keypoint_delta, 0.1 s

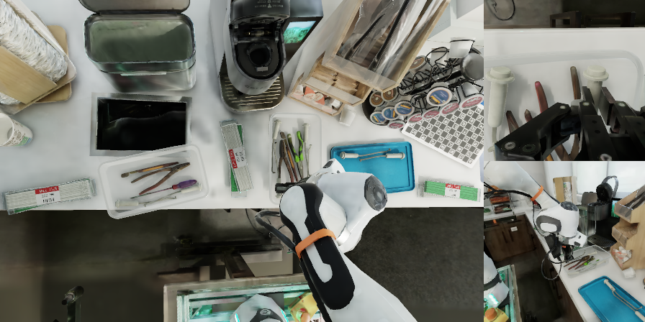R 258 851 -27, -28 96 1, -96 -28 5, 14. Camera 891, 16 98 6, 99 -16 0

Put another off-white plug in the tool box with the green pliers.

R498500498486497500513505499
